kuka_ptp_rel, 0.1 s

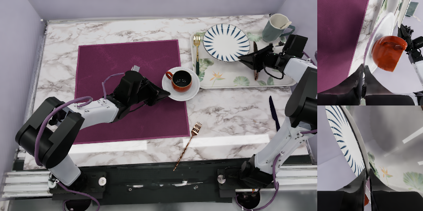R joints -22 119 76 -8 -41 51, 478 -354 80, 68 44 -59, -51 -30 -81, 6. L joints -37 105 46 26 14 -82, 324 -24 84, 52 -68 -52, 32 -41 85, 5. Camera -22 3 839, 36 0 -93, -2 -100 -1

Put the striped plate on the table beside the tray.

R: PTP_REL {A1 -1.68, A2 -3.75, A3 -5.79, A4 0.00, A5 -1.02, A6 -2.30}
R: GRIP(0.0)
L: GRIP(0.0)
